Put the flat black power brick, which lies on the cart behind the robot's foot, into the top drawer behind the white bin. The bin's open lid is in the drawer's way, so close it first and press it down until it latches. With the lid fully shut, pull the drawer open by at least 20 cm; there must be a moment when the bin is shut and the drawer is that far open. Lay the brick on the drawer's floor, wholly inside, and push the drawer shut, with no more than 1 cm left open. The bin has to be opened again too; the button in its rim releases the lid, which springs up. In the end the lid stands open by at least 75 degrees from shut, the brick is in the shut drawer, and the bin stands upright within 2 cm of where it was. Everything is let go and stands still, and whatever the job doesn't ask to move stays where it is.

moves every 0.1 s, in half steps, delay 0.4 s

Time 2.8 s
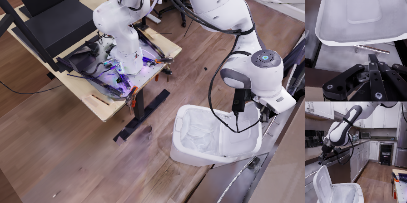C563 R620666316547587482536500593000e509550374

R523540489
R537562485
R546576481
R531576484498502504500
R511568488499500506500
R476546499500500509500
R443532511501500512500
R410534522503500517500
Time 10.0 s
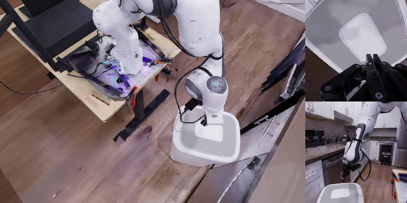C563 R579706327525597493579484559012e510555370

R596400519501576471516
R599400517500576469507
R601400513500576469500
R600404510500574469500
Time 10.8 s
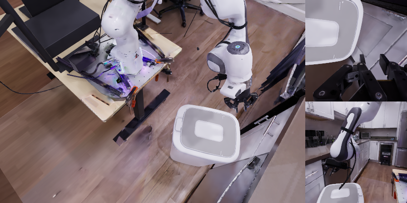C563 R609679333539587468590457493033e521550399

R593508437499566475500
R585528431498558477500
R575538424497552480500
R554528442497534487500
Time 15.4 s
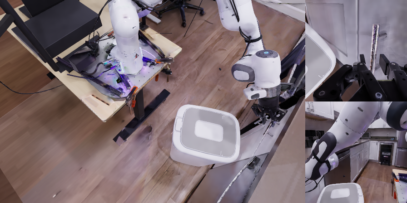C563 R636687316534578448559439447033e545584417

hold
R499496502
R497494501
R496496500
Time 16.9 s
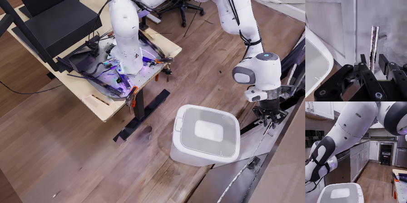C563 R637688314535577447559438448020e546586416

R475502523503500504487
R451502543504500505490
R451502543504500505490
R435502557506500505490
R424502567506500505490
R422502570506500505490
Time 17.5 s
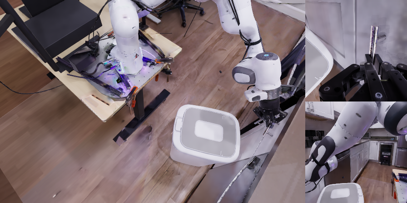C563 R637688314534577447559438448012e545585417

R414502577508500506490
R407502581508498506490
R411500578508498506490
R408500579508498506490
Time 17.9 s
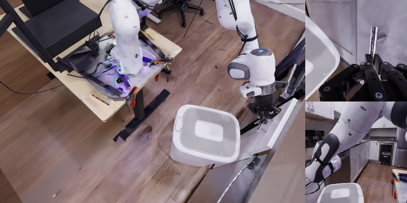C563 R630688321533578447560439447012e543580421

R406500583510498507490
R412500576508498506490
R411500578508498506490
R408500579508498506490
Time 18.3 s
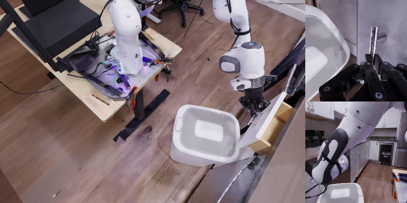C563 R620688329531580448561442446012e539573425

R413498575508498506490
R412498576508500506490
R416498572508500506490
R424498567506500505490
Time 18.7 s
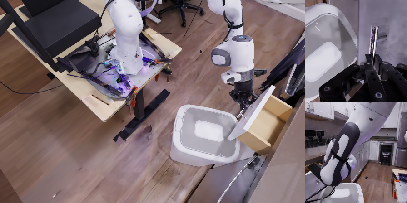C563 R610688338529582450562444445012e534566429

R433498556505498503490
R444498548505498503490
R452498541
R458498535
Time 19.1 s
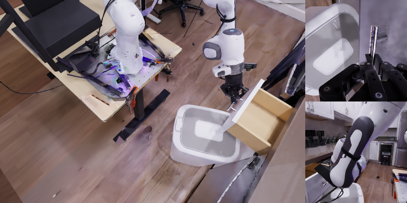C563 R600688347527583452564447444012e529560432

R465496529
R469496527
R470496523504500502490
R471496521
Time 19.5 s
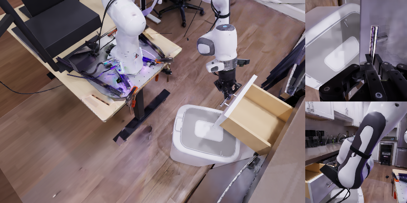C563 R594688352526584453564448444012e526557434

R473496522
R477496520
R481496515
R486496511
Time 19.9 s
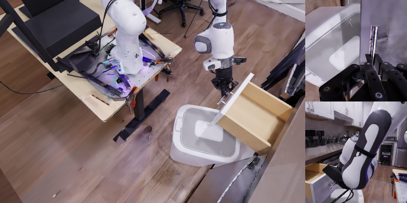C563 R591688355526585454565449443012e524555434

R487496509
R489496508
R489496508
R490496506
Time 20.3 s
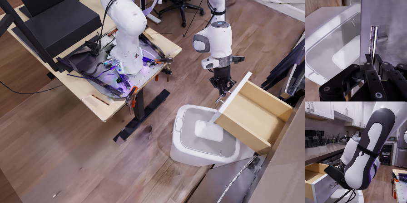C563 R590688356526585454565449443012e523554435

R494496504
R497496501
R499496497
R502496496
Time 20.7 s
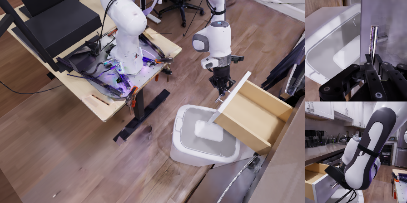C563 R589688357526585454565450443012e523554435

R503496495
R503496495
R503496495
R503496495
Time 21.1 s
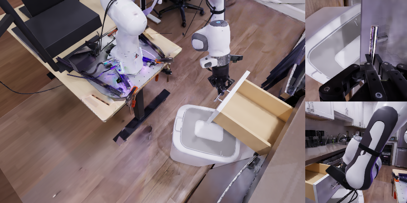C563 R588688358525585455565450443012e522554435

R503496495
R503496495
R503496495500500500519
R503494495500500500519
R503494495500500500519
R502500501500500500511
R494482521
R485462537
R455432527506500505507
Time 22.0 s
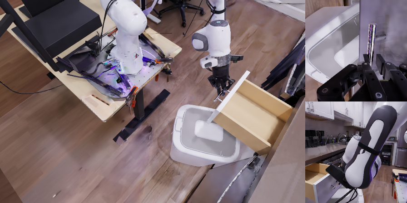C563 R588687356526585454565450443029e521553436

R426412514512502508507
R390416473523504512517
R366426441532504516511
R353438419538504517521
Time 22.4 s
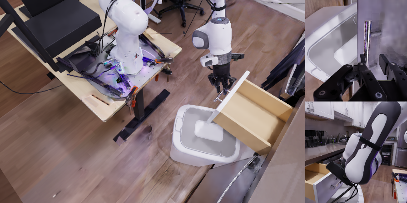C563 R586682358525586456566451442032e515550439

R354442408541504516512
R359442411539504515522
R367436412533504515513
R365430416525506513525
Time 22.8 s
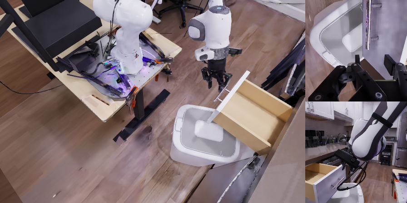C563 R567670351516593466567465435050e501542442

R364424415519510512518
R356420418512514513515
R346418419507518513509
R336420430503522513500
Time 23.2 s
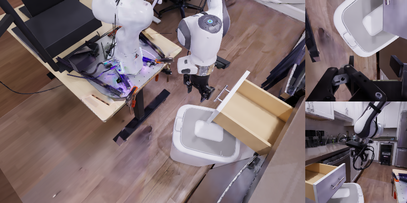C563 R542665340508599491567488426072e494536435

R327422439498524513500
R321426451494528512500
R312432463491530513500
R308434472489532512500
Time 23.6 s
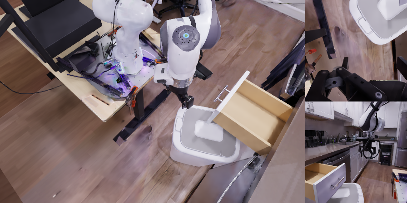C563 R518659332505600503560499420087e494535433

R305436477488534514500
R302436487488536514500
R302438496488538514500
R303440512491540513500
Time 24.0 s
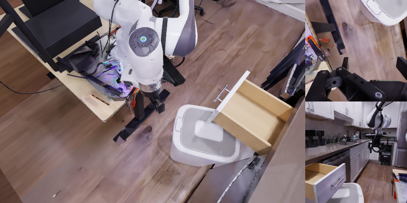C563 R492654329505600506548502412087e496536433

R303440526493542514500
R308442542493546514500e565528474
R311444554495548515500e569528461
R314446571496550516500
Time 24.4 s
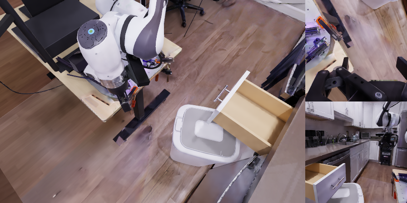C563 R464651331506600504531502405087e500537431

R318446585495552518500
R329446602498554517500e561530437
R339448613498556517500e560530423
R351446631501558516500
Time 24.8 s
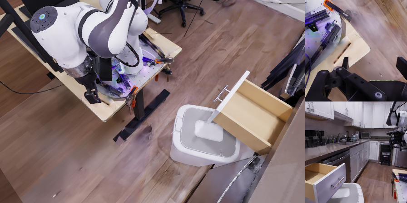C563 R438649340507600502508501400087e505538424

R362446643503558517500
R376448655503560517500e541532402
R386450662503562515500e527530390
R403454673504568513500
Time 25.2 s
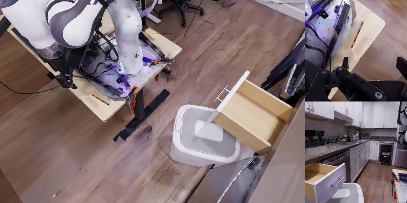C563 R416647357507600499480501402087e509540414

R417458676504576511500
R439468673503580508500e477518387
R453474671502584505500e460512390
R469490671501582503500
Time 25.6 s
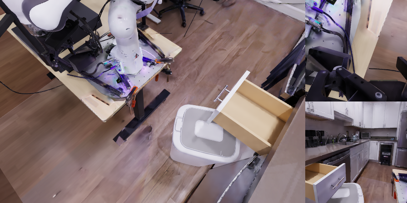C563 R401646381507600497451501413087e509541401

R479504664497578501500
R490526648496566500500e403482444
R491544637495556502500e384472468
R493558629496540503500
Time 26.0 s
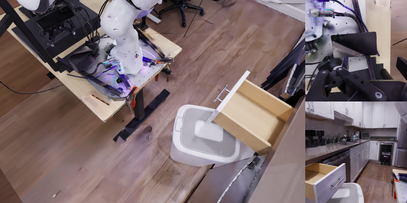C563 R397647407507599491422500438087e502540388

R496568623498530504500
R495574616499524502500e366460556
R496578614496520503500e363462581
R490570607499518502500
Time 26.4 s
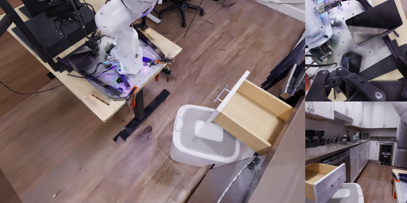C563 R402656426508598482407501463087e488537383

R485560600499516502500
R470532577503510504500
R460506561506506505500
R456488552511502505500
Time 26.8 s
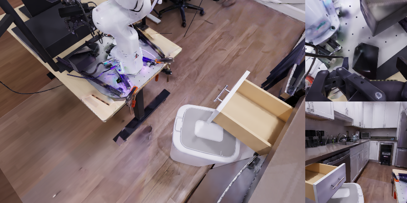C563 R408670440509597476404502472087e471532391

R459478549515500505500
R464474549518500505500e497502480
R466474550518500505500
R472476542516502504500
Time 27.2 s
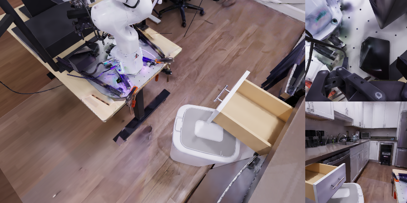C563 R409677443508595469403500476087e462529402

R486482529511502501500
R495490513507502499500
R503496504
hold
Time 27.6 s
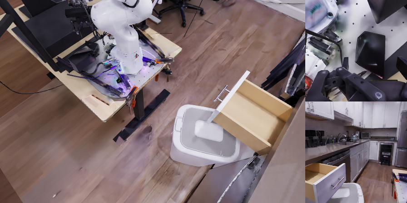C563 R405675447506596473403499475087e461529402

R504502497
R506504496
R506504496
R504504497
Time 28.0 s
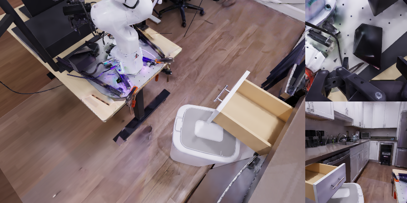C563 R404674450505597477403500476087e461529401

R504502497
hold
hold
hold
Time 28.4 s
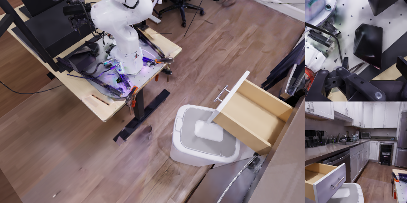C563 R405674449506597477403500476087e461529400

hold
R496526487500502500500
R494552472500504500500
R492578462
R489588456497506501500
R486572461495506502500
R486566466494506504500
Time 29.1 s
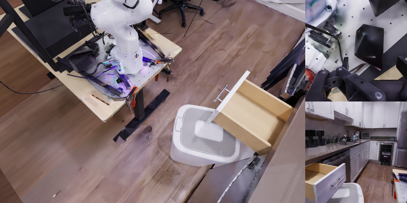C563 R405676449506597478403501476087e460529403

R486558475494506504500
R489548481496506503500
R491544482
R494540486
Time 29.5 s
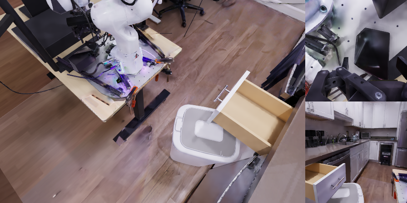C563 R405686445507597478403502477087e455529411

R496536487
R496528489
R498524490
R501524494
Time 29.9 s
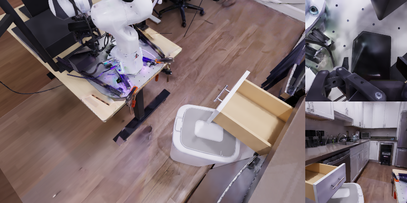C563 R405692443505597477402501479087e451530420

R503524495
R506526496
R506524496
R505518498
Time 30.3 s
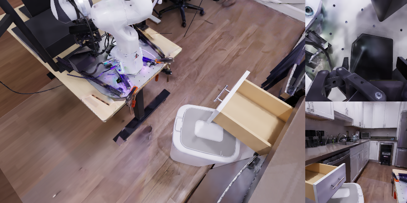C563 R405695441505597477402500479087e449532425

R504514500
R504510502
R503508504
R503508504
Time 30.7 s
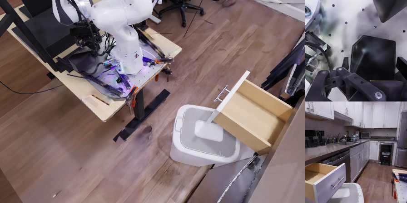C563 R405697440505597477402500478087e448532427

R503508504
R502508501
R500506500
hold
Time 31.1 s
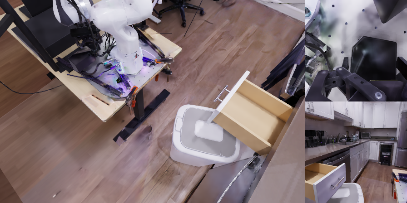C563 R405698440505597477402500479087e448533429

hold
hold
R497498501
R497498501
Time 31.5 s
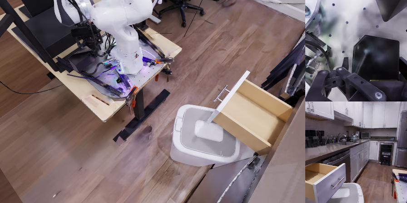C563 R406699441505597476402500480087e447533430

R497498501
R497498501
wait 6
R501500498500500500460
R501500498500500500460
R501500498500500500460
R501500498500500500460
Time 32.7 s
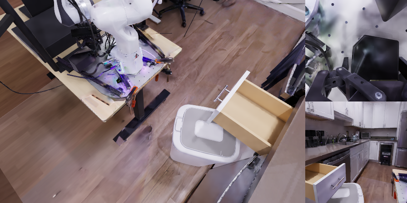C563 R405699441505597476402500479087e447533431

R501500498500500500460
R501500498500500500460
R500478504
R500458509
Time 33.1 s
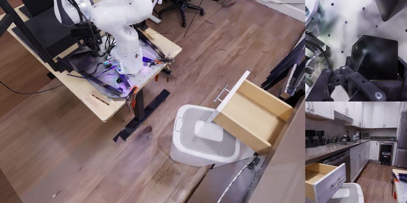C563 R405699441505597477402500479079e447533430

R497424514
R494394521
R488362523
R487342520504496502490
R486338513505496503490
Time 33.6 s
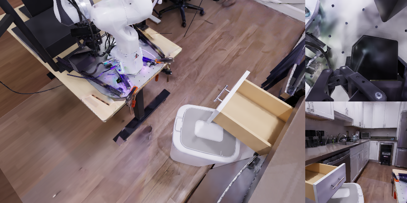C563 R405697441505597475402501481079e450532425

R487342507504496505490
R489364504504498505490e565532342
R489386499e547534376
R493424496
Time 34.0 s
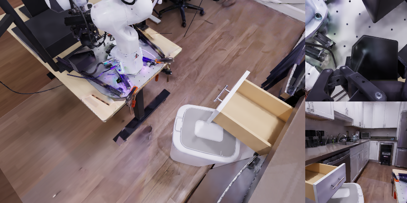C563 R403678444507597475402502480079e458530405

R496456498
R498478499
R496488498494500504490
R496492498494500504490
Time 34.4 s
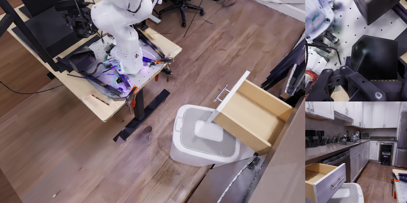C563 R402662444507597478402502479079e467533386

R496492500494500504490
R495492502
R495492502
R493494501
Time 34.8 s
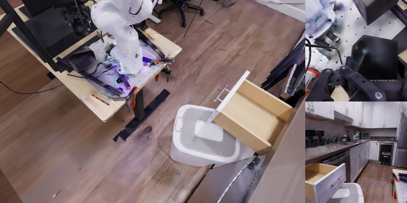C563 R402660444506597478402502479079e469534382

R496496500
hold
hold
hold
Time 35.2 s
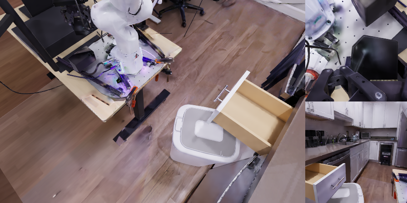C563 R402659444505597476402500480079e468534382

hold
hold
R502488474500492500490
R501474449500484500490
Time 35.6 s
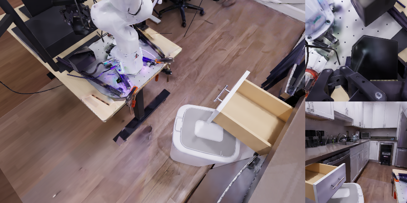C563 R402659444505597476402500479079e468534381

R498452407502472501490
R495434377504462500490
R502426351506450501490
R511424337507440504490e647586413
R522438334507432504490e652588436
R532450335506426505490
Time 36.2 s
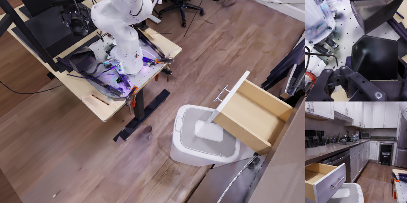C563 R401654433509596474405500469079e475538376

R539466345506422505490
R543478354504418505490
R548486365504418505490
R551492373503418504490
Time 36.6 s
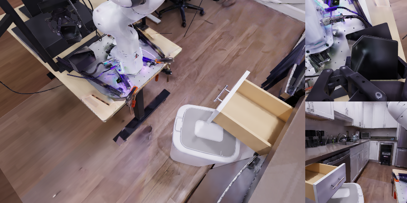C563 R403644407517596479421500439079e493547367

R556496385501418503490
R559498393499418502490
R563502402499418502490e563518561
R565504407499418502490e558516563
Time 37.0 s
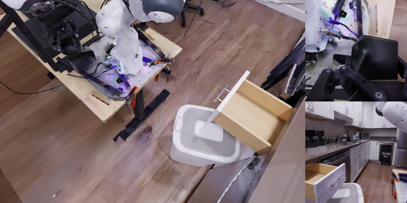C563 R410641385523597489453501412079e510555369

R571504413499416502490
R576502417499416502490
R585500422498416504490
R591500423498418504490
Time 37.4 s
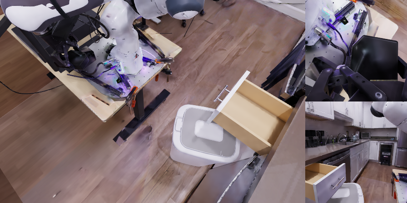C563 R420642368525597499495500400079e521558378

R599498429498418504490
R603498434500418504490
R610496437500416504490
R613496441498416504490
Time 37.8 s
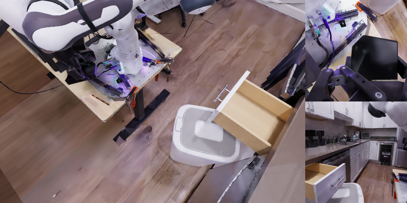C563 R433643355524597509537500407079e529561389

R625494444498418504490
R634494449499418502490
R649494454498420504490
R661494461496420503490
